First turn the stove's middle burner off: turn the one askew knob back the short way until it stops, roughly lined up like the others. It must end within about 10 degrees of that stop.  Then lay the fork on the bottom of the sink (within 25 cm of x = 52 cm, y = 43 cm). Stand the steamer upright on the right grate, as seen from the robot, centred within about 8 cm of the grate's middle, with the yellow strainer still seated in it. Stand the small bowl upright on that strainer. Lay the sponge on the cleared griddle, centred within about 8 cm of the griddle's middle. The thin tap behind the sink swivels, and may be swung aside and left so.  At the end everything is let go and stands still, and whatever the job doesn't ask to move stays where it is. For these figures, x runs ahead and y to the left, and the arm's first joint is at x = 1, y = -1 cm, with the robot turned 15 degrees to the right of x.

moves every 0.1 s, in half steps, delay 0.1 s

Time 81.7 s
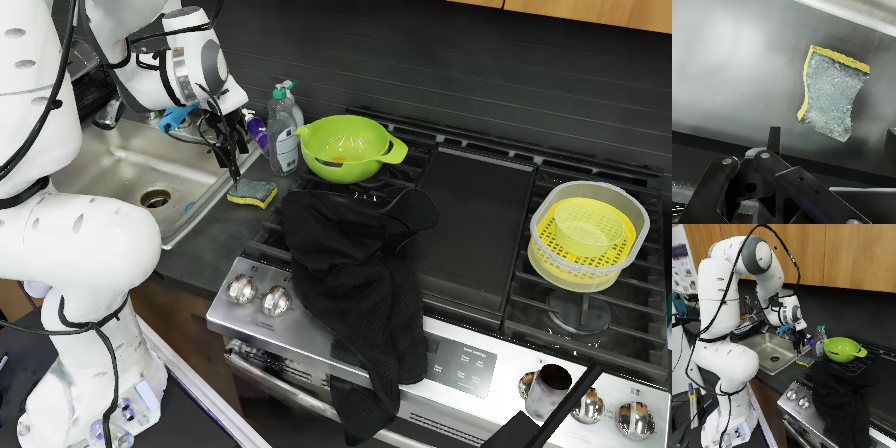C542 R450676493517599504510495599077e424537402

R504514523494508498500
R506514524494508498500
R506516524494506498500
R507514522494506498500
R505512519494506498500
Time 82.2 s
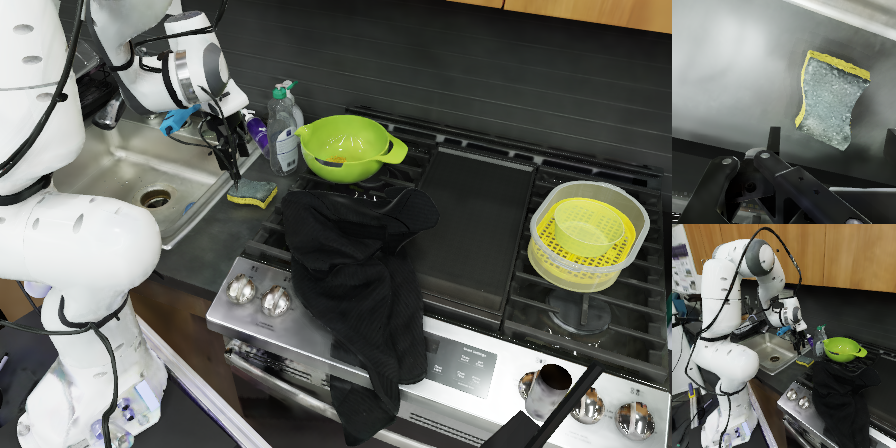C542 R449679495517599502510497599077e424538405

R506506517496508499500
R506502517497508497500
R506500517497508497500
R507500516497506497500
R505500515497506497500
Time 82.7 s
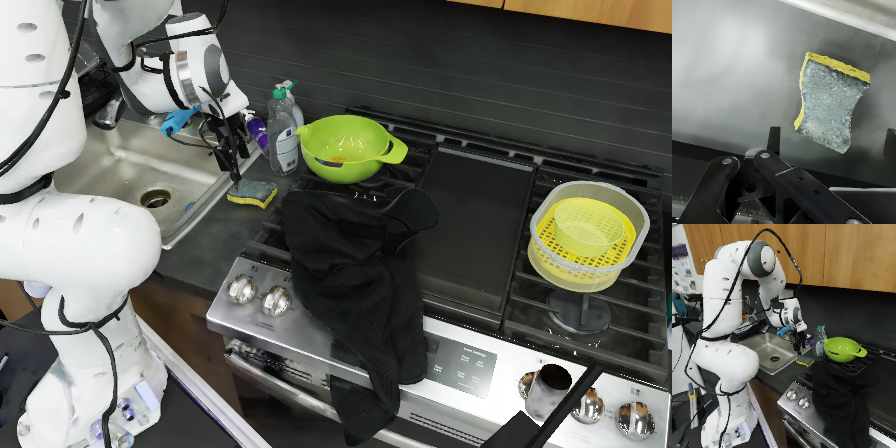C542 R450680495517598501511497599077e425539407

R505502510
R504502506
hold
hold
hold
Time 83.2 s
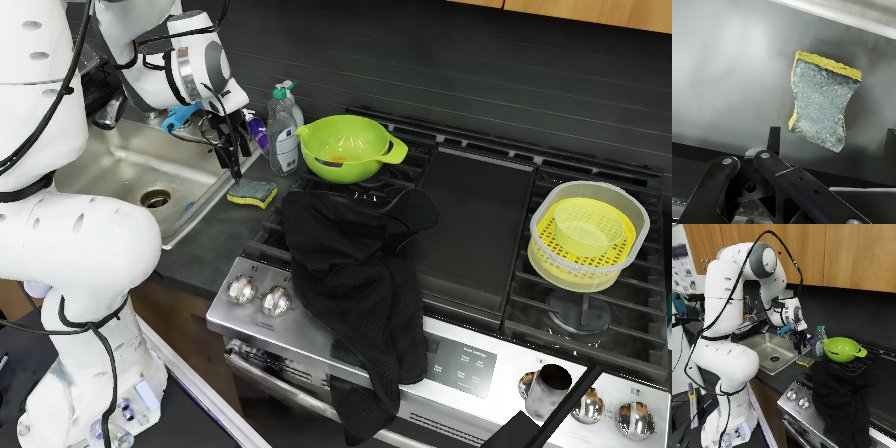C542 R450680497518598499514498599077e425540409

R501498496
R501498496
R501498496
hold
hold
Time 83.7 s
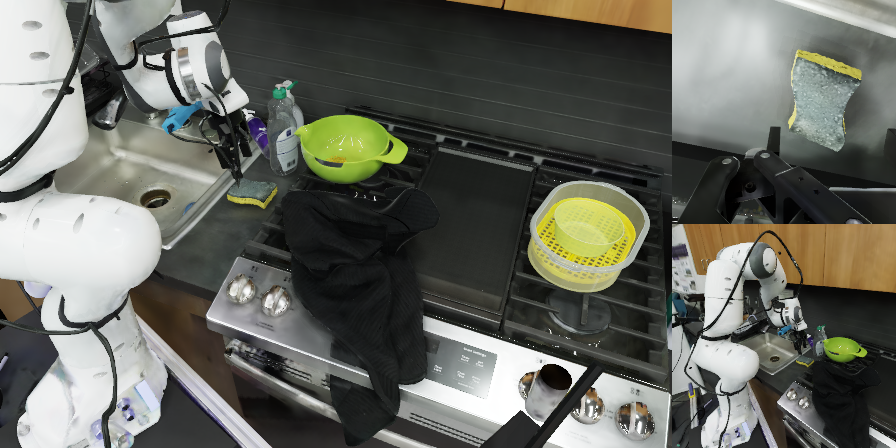C542 R450680497518598499513498599077e425540409

hold
hold
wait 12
R505530504
R509556505499502502500
R512578507499504504500
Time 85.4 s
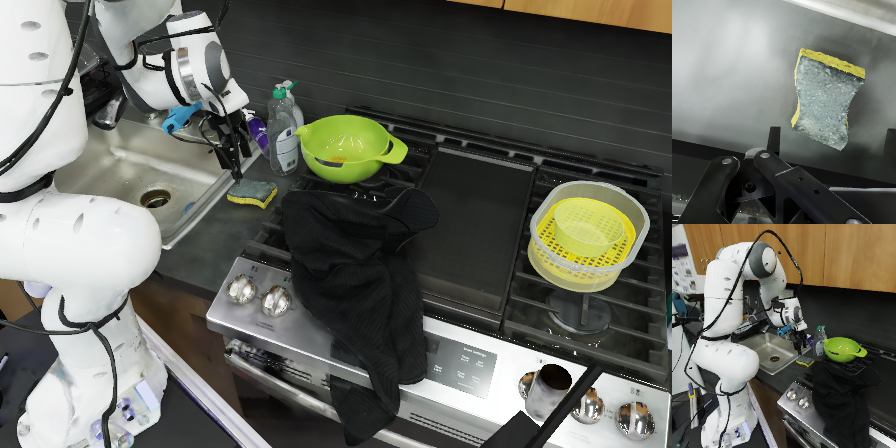C542 R451682496518598498513499599077e425541410

R515586512
R511572517
R508560523
R505550526
R505538526
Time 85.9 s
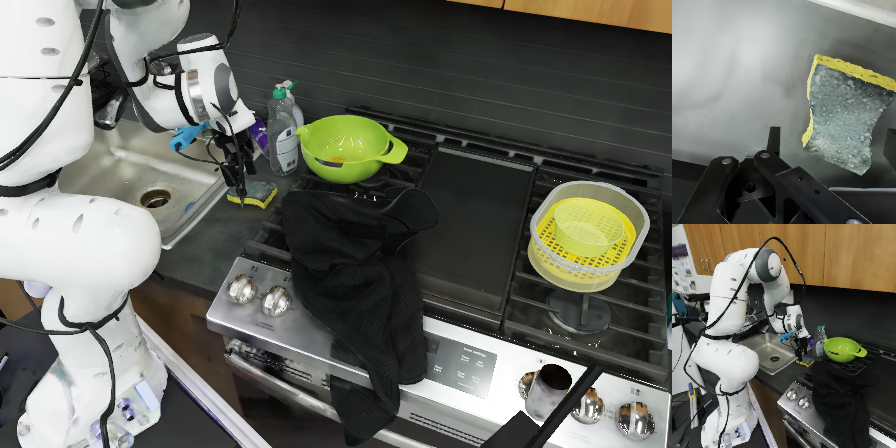C542 R452692494517599497514500599077e426545415

R503538525
R504536523
R504536523
R504534523
R504534523
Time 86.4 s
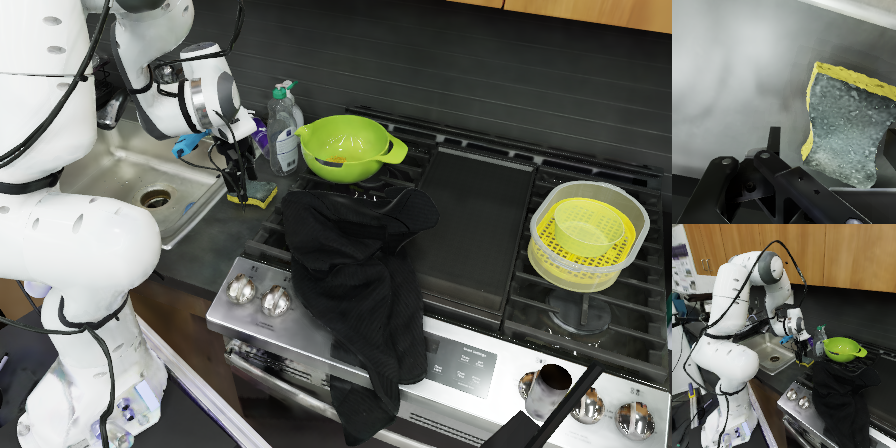C542 R452696495516599497515500599077e427547418

R504534523
R502532522
R502526522
R502522522
R503516520
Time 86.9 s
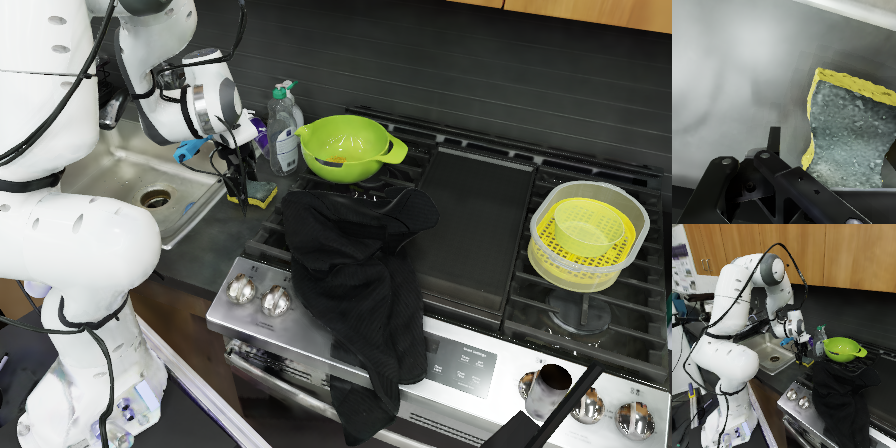C542 R452699495516599497515501599077e427549420

R503514520
R503514520
R503514520
R502514518
R501512513
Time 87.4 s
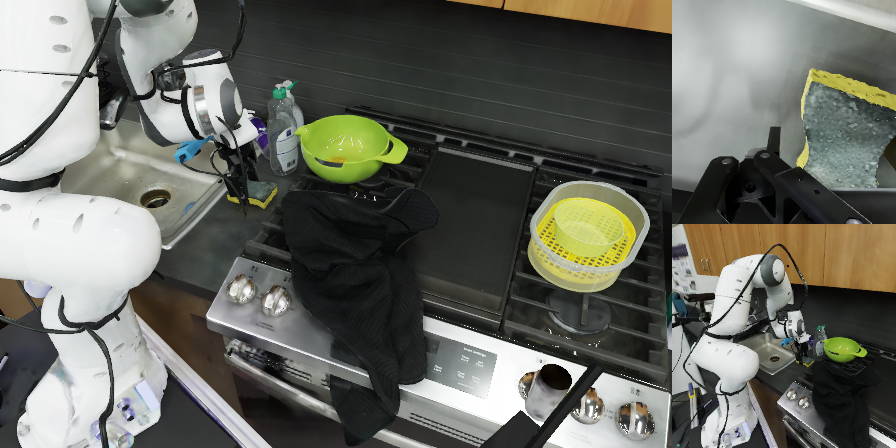C542 R452700497517599498515500599077e427549421

R502508507
hold
hold
R501496498
R499496497
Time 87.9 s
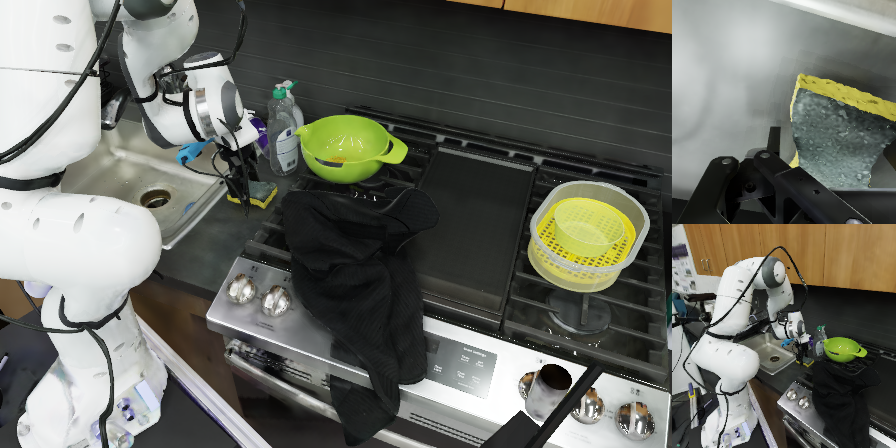C542 R453701498517599498515499599077e427551422

R499496497
R499496497
R499496497
R499496497
R499496497
R499496497
R499496497
R499496497
R499496497
R498498495
R498498495
R498500495
R498500495
R498500495
R500500496
hold
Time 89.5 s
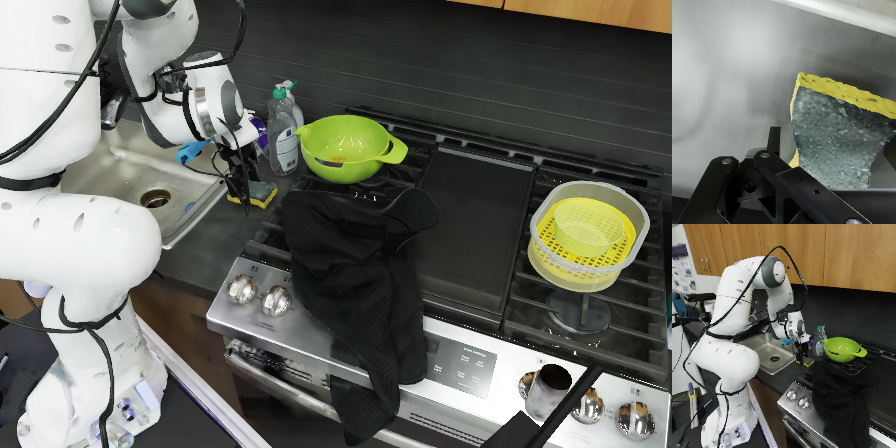C542 R453701498517599498515499599077e427551422

hold
hold
hold
R500500500498500499460
R500500500498500499460
R500500500498500499460
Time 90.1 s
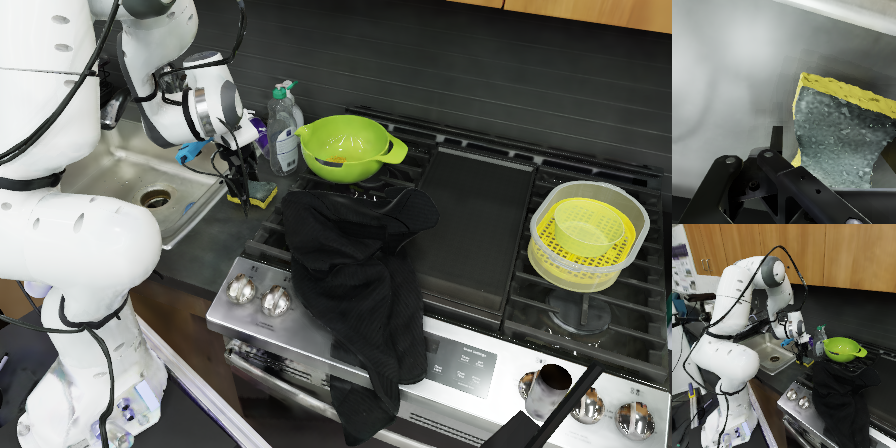C542 R452700497517599498515499599060e427550422

R500500500498500499460
R500500500498500499460
R499500502498500499460
R499500502498500499461
R501500503500500500461
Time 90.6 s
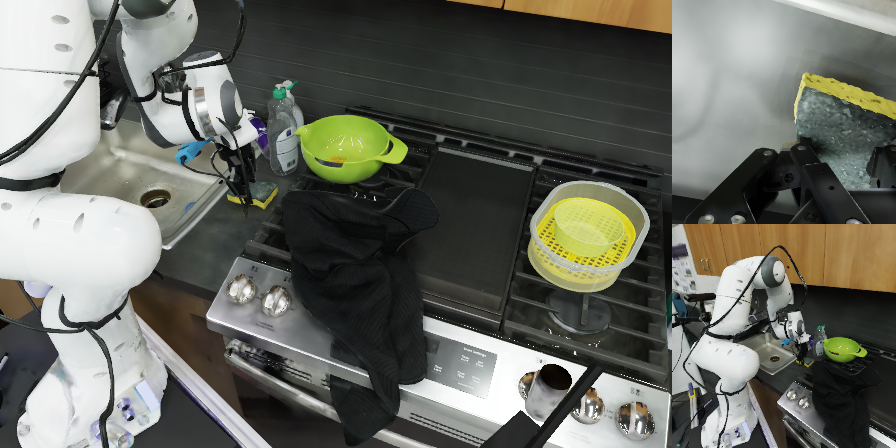C542 R452700497517598497515500599039e426550422

R501500503500500500461
R502500505
R502500505
R501500503
hold
R496480500503500499490
R492460499508500497490
R482414497510500495490
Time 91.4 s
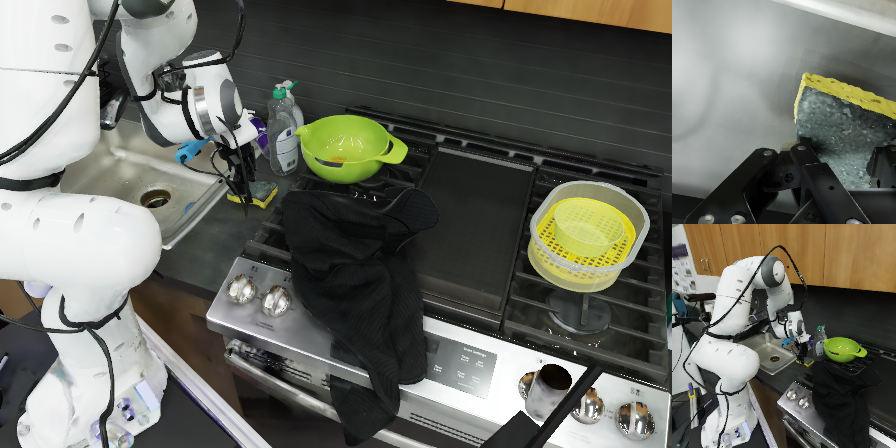C542 R452699498517598498515499599039e426549420

R474374490513502494490
R476392480510502495490
R484426475506502496490
R492466471
R499494476
